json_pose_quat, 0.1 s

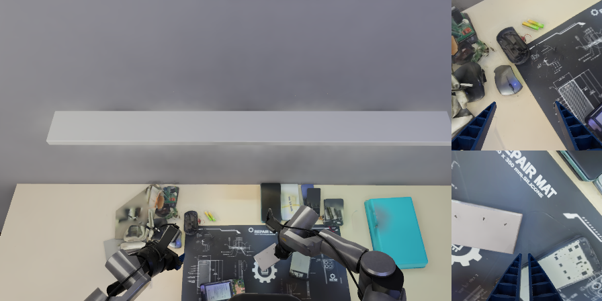R 383 -171 29, -1 0 -100, 72 -70 -1, 8. L 359 236 114, 47 -27 -84, -49 -87 0, 74. Camera 63 22 1362, 48 3 -87, 3 -100 -2
{"right": {"position": [0.383, -0.171, 0.029], "rotation": [0.004, -0.921, -0.388, 0.005], "gripper": 0.008}, "left": {"position": [0.359, 0.236, 0.114], "rotation": [0.073, 0.927, -0.245, 0.274], "gripper": 0.074}}

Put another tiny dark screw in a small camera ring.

{"right": {"position": [0.394, -0.135, 0.029], "rotation": [0.004, -0.921, -0.390, 0.002]}, "left": {"rotation": [0.072, 0.927, -0.245, 0.274], "gripper": 0.076}}
